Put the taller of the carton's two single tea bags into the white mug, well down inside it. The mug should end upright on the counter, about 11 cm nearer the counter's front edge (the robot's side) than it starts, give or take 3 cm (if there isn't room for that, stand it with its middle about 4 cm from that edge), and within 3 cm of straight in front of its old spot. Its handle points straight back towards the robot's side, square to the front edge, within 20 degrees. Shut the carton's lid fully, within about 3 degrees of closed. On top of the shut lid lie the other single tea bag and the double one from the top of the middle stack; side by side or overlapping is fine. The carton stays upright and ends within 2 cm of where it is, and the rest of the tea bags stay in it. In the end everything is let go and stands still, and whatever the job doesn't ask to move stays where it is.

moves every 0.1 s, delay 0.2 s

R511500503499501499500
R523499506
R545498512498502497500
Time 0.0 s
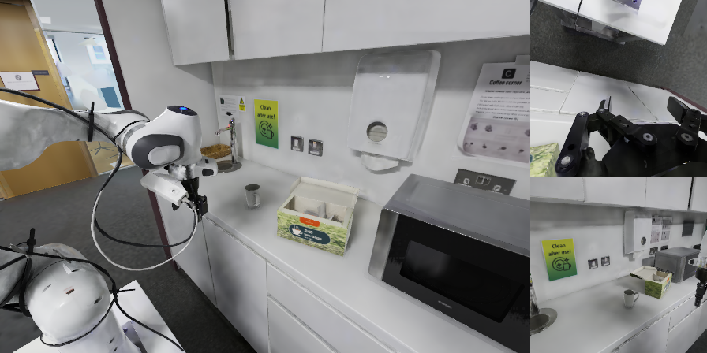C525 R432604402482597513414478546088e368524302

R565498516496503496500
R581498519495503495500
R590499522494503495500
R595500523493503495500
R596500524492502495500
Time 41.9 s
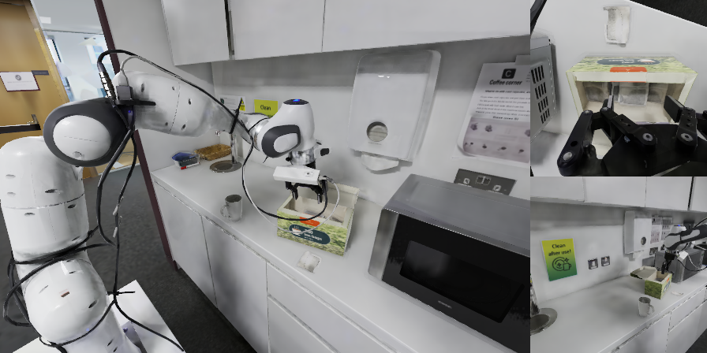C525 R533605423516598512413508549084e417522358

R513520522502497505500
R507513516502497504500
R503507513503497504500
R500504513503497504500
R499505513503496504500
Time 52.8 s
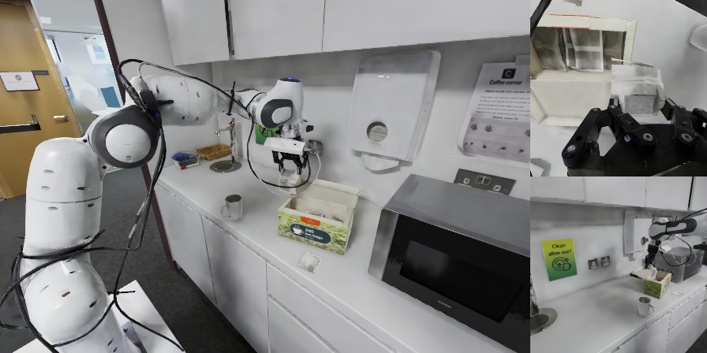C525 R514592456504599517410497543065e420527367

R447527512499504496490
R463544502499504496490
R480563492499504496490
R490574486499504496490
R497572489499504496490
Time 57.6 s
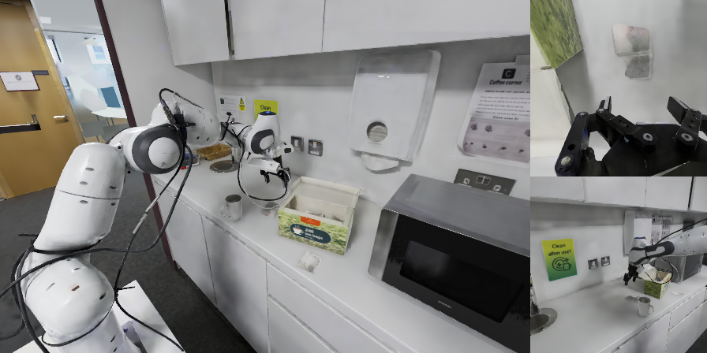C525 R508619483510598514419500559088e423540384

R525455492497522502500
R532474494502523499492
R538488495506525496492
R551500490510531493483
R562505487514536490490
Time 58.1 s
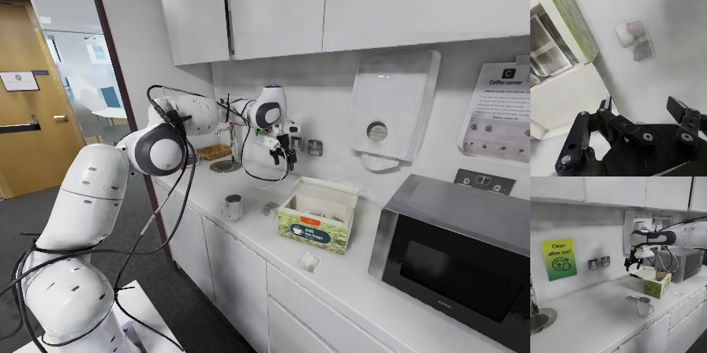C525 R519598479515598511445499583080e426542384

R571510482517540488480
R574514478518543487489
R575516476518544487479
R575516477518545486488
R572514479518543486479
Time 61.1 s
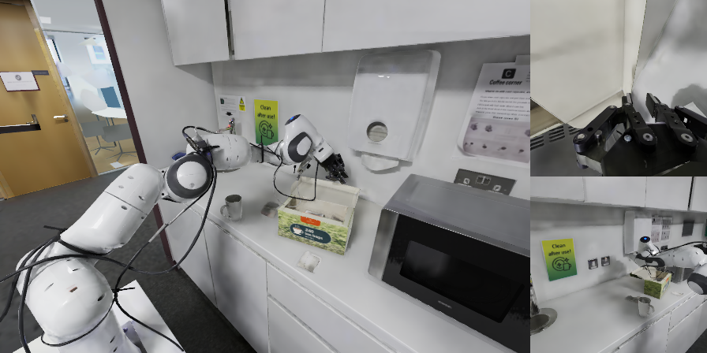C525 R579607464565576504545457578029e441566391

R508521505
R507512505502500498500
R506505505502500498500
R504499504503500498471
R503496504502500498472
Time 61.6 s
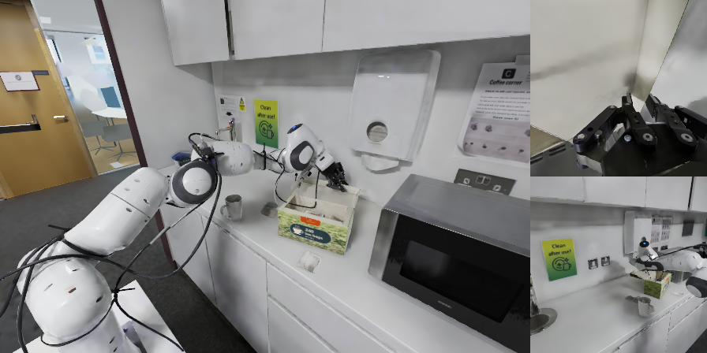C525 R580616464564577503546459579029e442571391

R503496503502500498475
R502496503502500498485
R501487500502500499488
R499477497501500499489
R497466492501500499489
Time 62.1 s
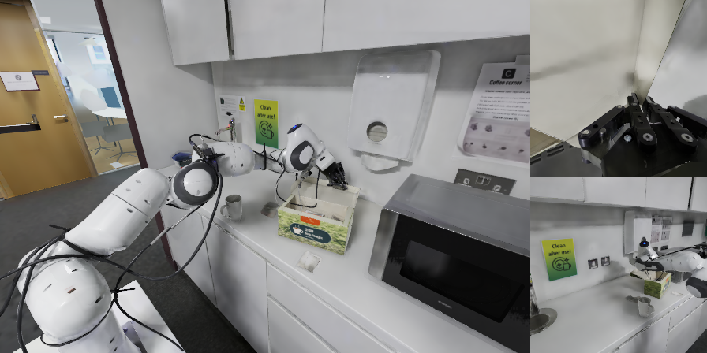C525 R581614465565576504546457578012e443571391

R493460487
R490462483501500500491
R487469480502499500493
R484476479507499497495
R482480479512499494500
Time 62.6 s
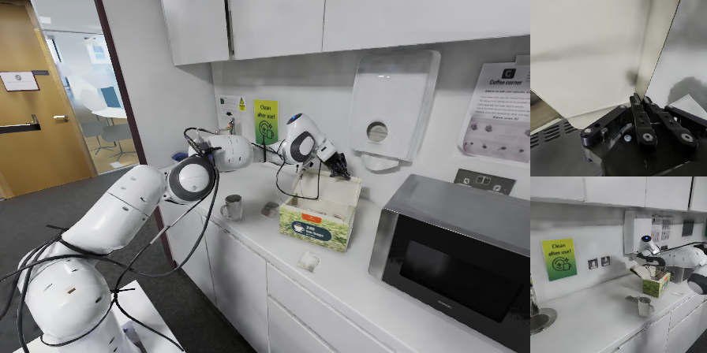C525 R582600463567574507545452576004e441564390

R478483475516499493500
R475484471518500493500
R471484466519500493497
R469484465520500493497
R467486465520500493497
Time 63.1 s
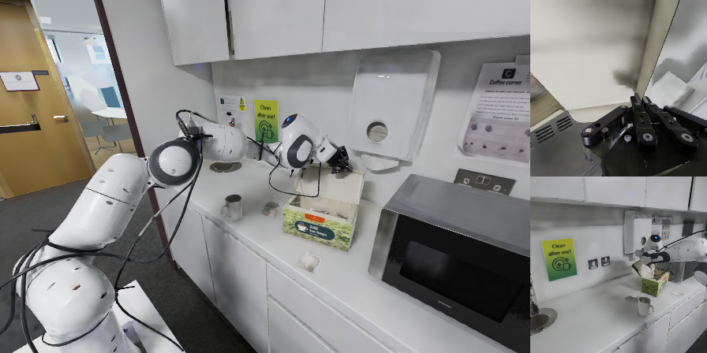C525 R582591459576561522536432564004e434551387

R466488466520499493497
R465491467520498493497
R465492466520498492497
R467493467517498493497
R469494470513498494497
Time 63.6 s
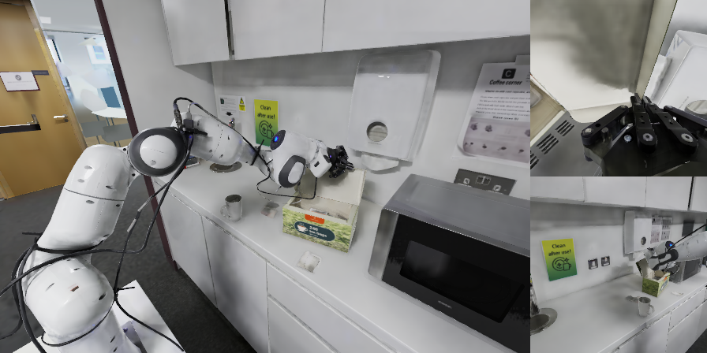C525 R578585450583543536526413542004e430541380

R473497479507498497497
R476499488502497499497
R479501494
R481501497
R483502497
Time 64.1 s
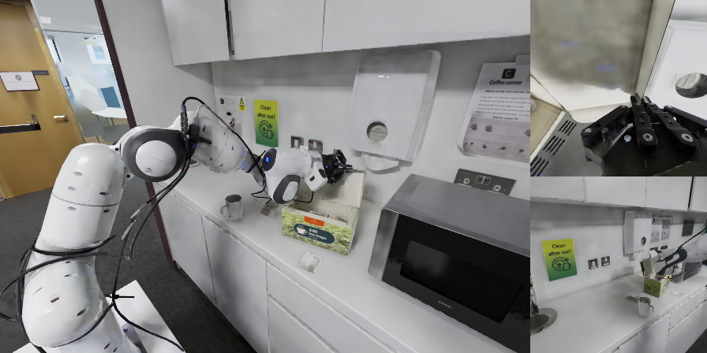C525 R574583443586530541519406528004e433536370

R484502497
R486502496
R490504495
R494506496
R497506497
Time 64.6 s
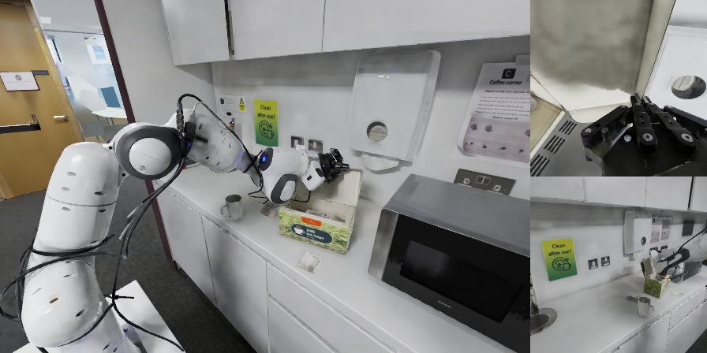C525 R571582443585530543518406529004e431534369

R500506498
R502504499
R503502500
R504501500
R504501500
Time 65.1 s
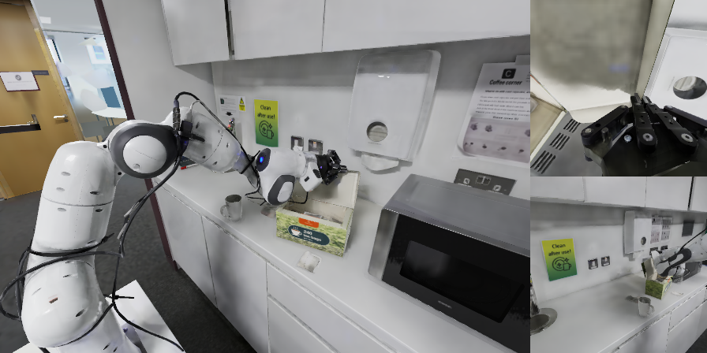C525 R569583442585531543519406530004e430533368

R504501501
R503501501
R503501502
R503501502
R503500502
R503500502
R503500502
R503500502
R502499501
R502498501
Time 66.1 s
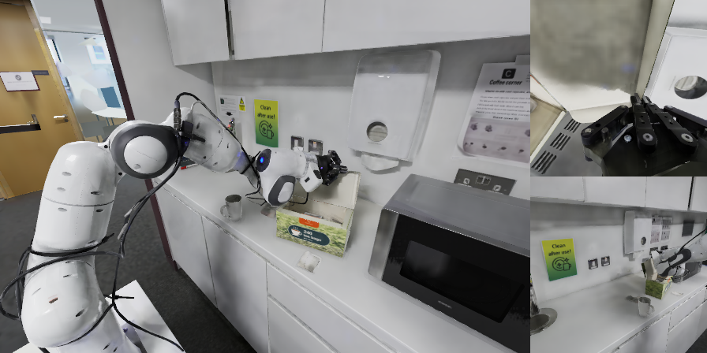C525 R569584442585531543519406529004e431533368

R501498500
hold
hold
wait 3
R500499500500500500540
R499499500500500500540
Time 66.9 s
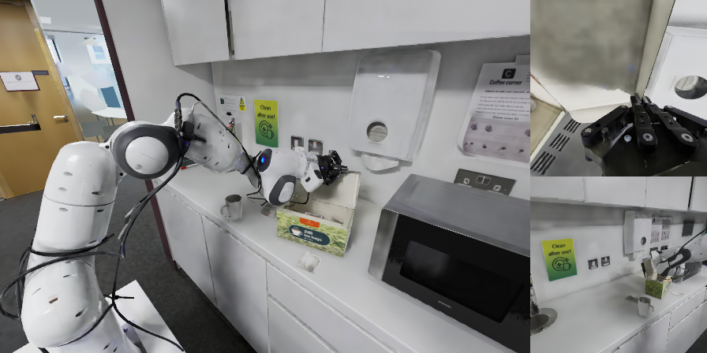C525 R570584442585531543519406529004e431534368

R499499500500500500540
R499501500500500501540
R498503499500500501540
R498504499500501501540
R498503499500501501540
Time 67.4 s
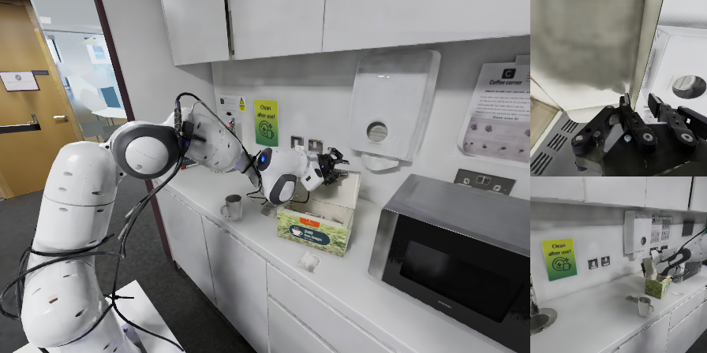C525 R570583442585530543519406529040e431534368

R498503500500500501533
R498503501499500500523
R498502501499500500514
R498502500
R498502500
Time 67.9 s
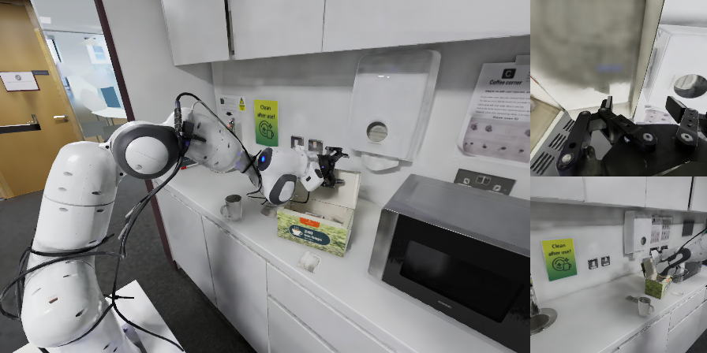C525 R570583442585531543520406529088e431534368

R499501498
R500501498
R500500498
hold
hold
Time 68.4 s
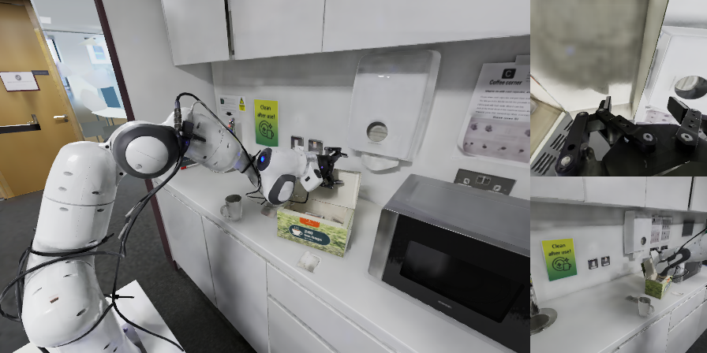C525 R570584442585531542520406529088e431533368

hold
R495501503496496506500
R491503505491493512500
R485503508486488520500
R481498508482485524500
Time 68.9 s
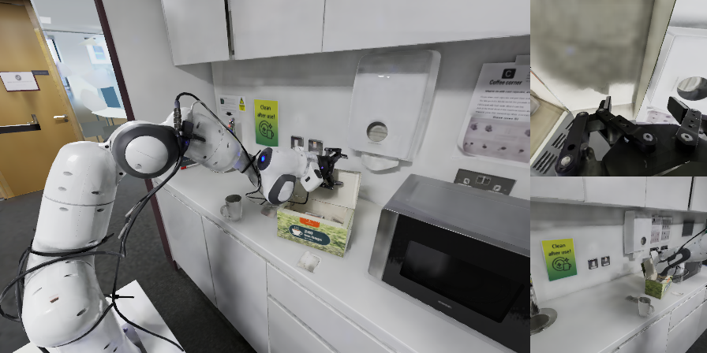C525 R569587443582537543524409533088e430532366

R480494506480483526500
R481493505478482526500
R483496507478482526500
R485500509479483526500
R490503510480484526500
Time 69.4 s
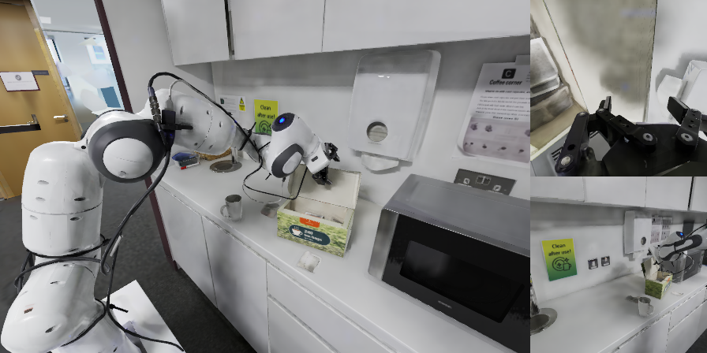C525 R560589446556571543542431559088e430528357

R496505511481484526500
R506509508484488520500
R515513506488491514500
R520520502493496507500
R521524498496500502500
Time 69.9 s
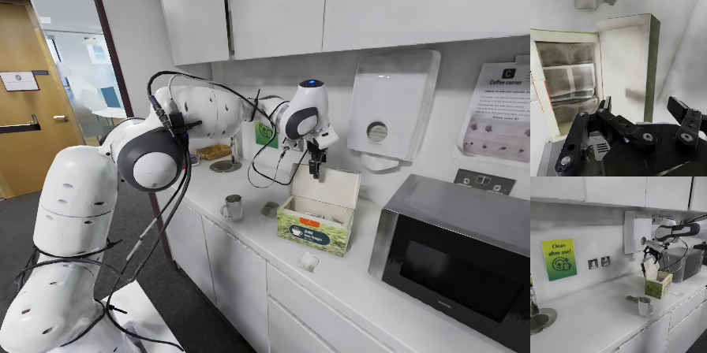C525 R547590450515594529544467584088e437535361

R520517494
R517508492498502499500
R516499492498502498500
R515496492498502497500
R514497492498503498500
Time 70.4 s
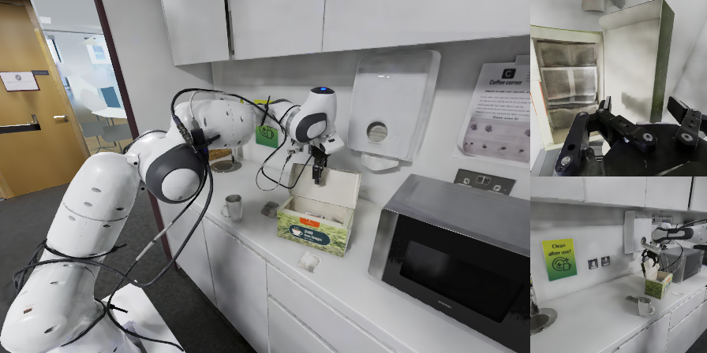C525 R549597452511595528543470585088e443542365

R513499491498503498500
R511500493499503499500
R508501495
R505501497
R502500499
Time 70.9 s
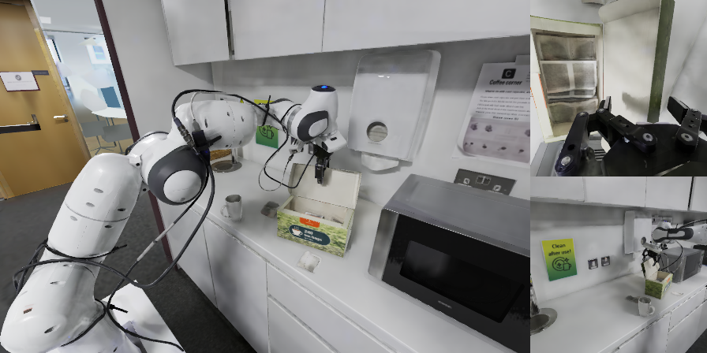C525 R552596450513596526542471586088e444543365

hold
R498499501
R498499500
hold
hold
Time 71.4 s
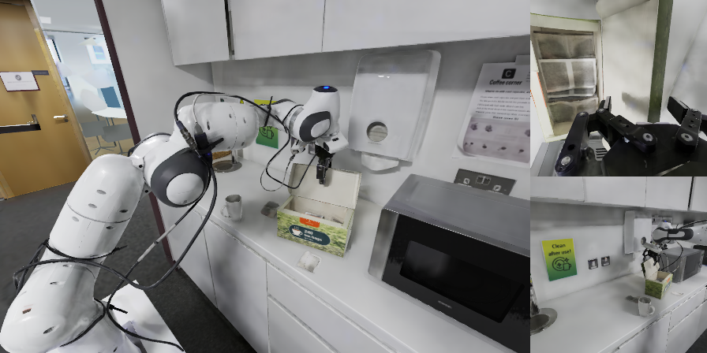C525 R553596450513596526544470585088e445544365

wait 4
R492500487
R486500475
R479497462
R473493454
R469494453500498500500
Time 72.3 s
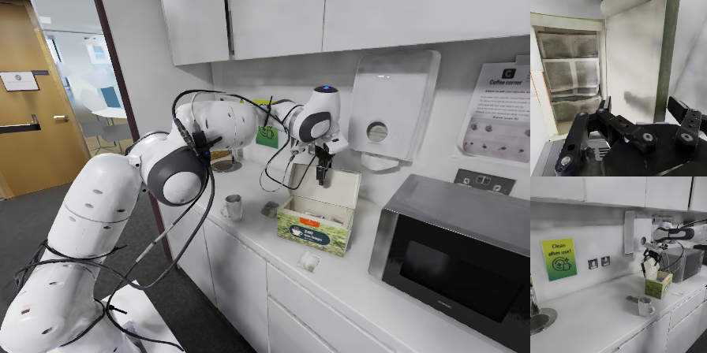C525 R552596447513596525545472584088e443541363

R467499454499498501500
R465509451496498502500
R464518448493499504500
R465527446491499505500
R465532444489499506500
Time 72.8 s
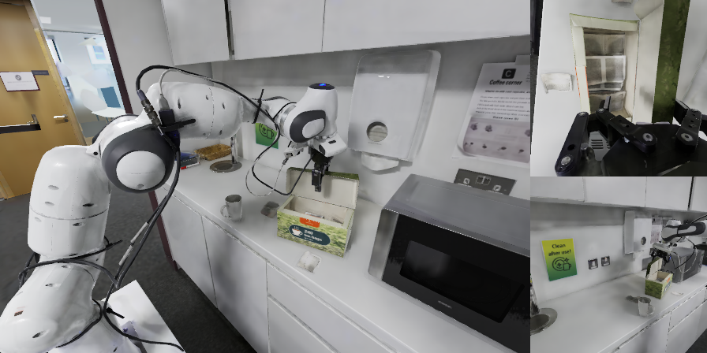C525 R544595431511597521546477586088e434530355

R471532452489498505500
R476531460490498504500
R483530472494498502500
R488529480497498500500
R493524487
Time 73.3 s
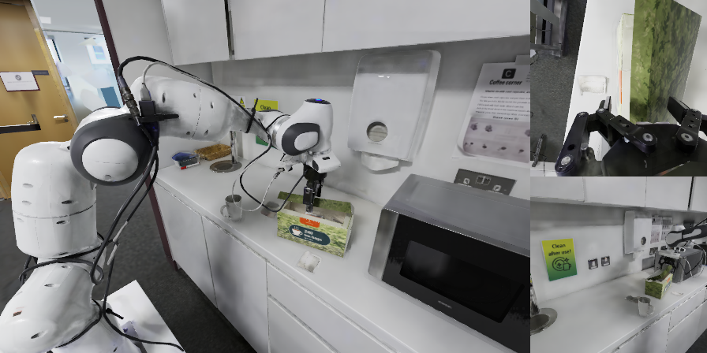C525 R535607415503600508548492588088e428526352

R497520492500498498500
R499516494501498497500
R501514495501498497500
R502509496501498497500
R502506496501498497500
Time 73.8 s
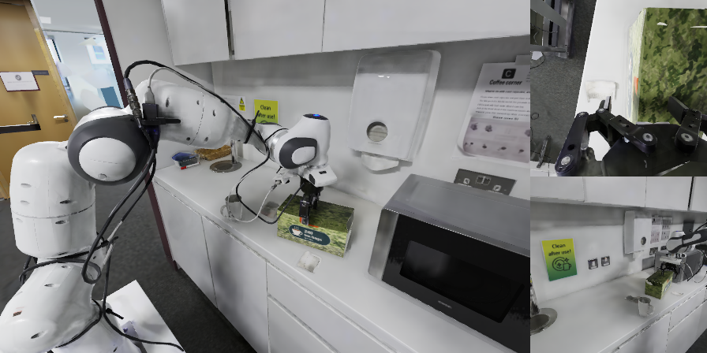C525 R532616412501600506548495588088e428525351

R502506496501498498500
R502506496500498498500
R502506496
R502506496
R502506496
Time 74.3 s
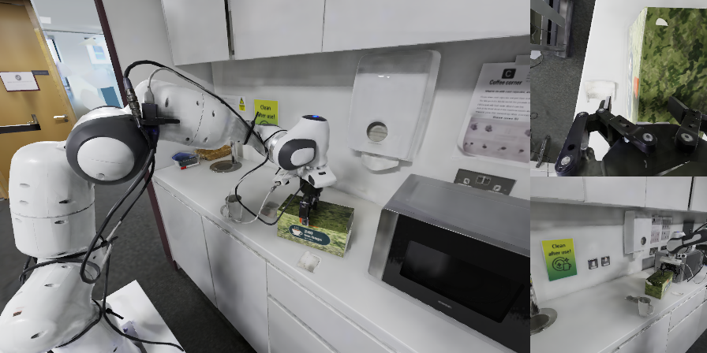C525 R532616412501600506547494588088e427525351

R501506496
R501506497
R501505497
R500505497
R500505497
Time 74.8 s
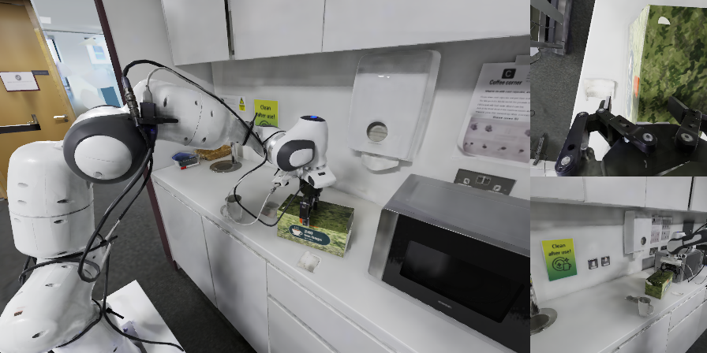C525 R532617412503600506546493589088e426525351

R500505497
R500505497
R500505497
R500505497
R500493497
R500481497
R500471494
R499461494500498501500
R499463494500486500500
R498470495500474500500
R498479492499460501500
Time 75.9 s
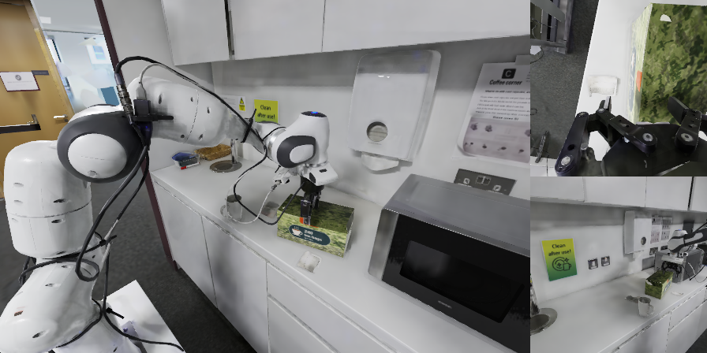C525 R533612409504600505545494589088e425524351

R499486489499451501500
R500489487499445501500
R500490485499443501500
R499490486499442501500
R499490487499442501500
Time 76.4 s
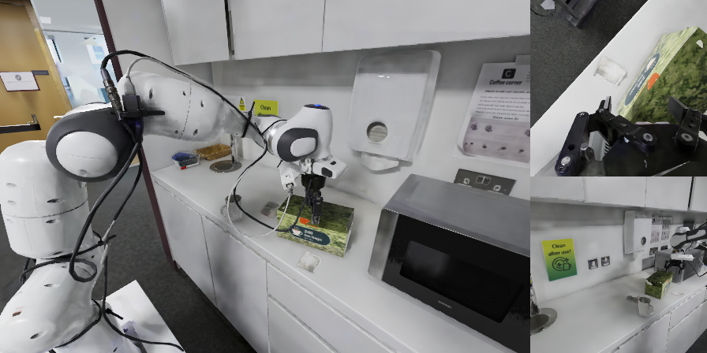C525 R532609403502600503484497599088e424523349

R498491489498442501500
R498492489498443500500
R499493492498452500500
R499495493499462500500
R498510494499476500500
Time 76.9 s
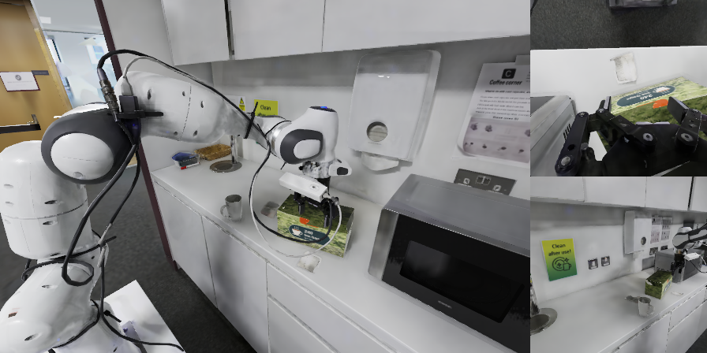C525 R532609397500600501422499563088e424523348

R498524494499487500500
R499541497500494500500
R502553500501497499500
R504548502
R505538502
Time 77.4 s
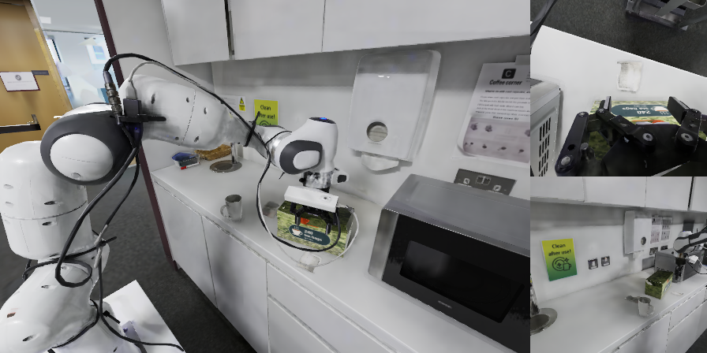C525 R531620395499600500412499547088e426523348

R506518503
R507503503
R507493503
R507491503
R507491503
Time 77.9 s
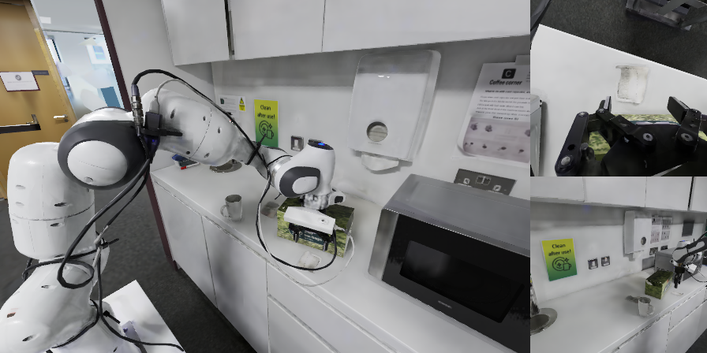C525 R530632394498600500411498546088e429525348

R506491502
R504492502
R503495501
R501498501
hold
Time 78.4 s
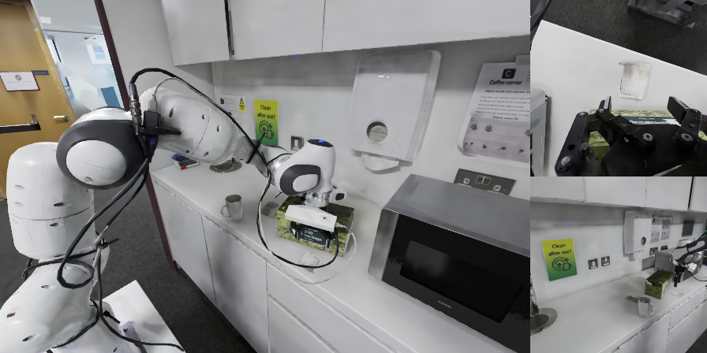C525 R532630395500600501411500546088e429525348

hold
R499501500
hold
hold
hold
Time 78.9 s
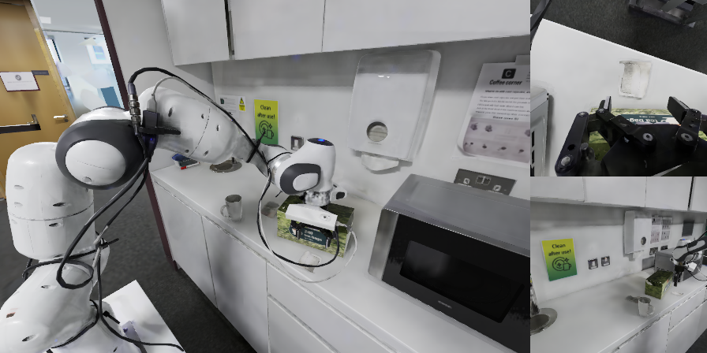C525 R532630395500600501411500546088e428525348

hold
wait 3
R499513498500502500500
R497524494500505500500
R495535492500508500500
R495541490500510499500
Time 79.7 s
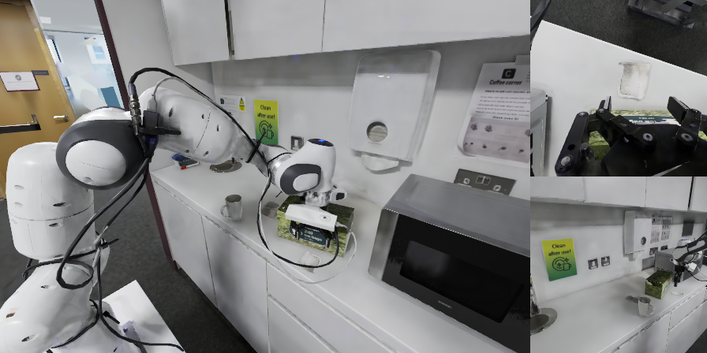C525 R532631395499600500411499546088e429525348

R496538492500508499500
R497532495500506498500
R499526497500504498500
R499522498500504497500
R500515498499504497500
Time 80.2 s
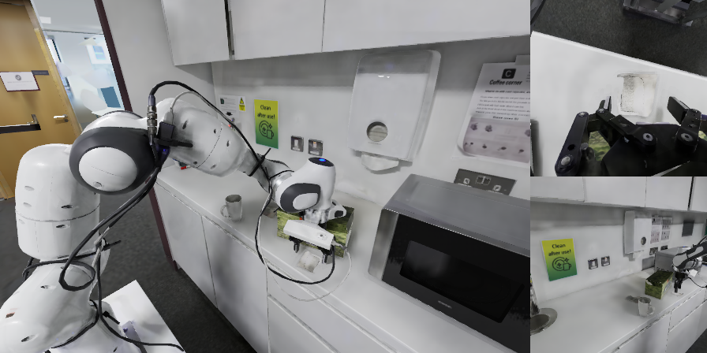C525 R530644392497600500414497551088e433528348

R500509498499503497500
R500505499499503497460
R500502499500503497460
R499502500500503497460
R499502499500503498460
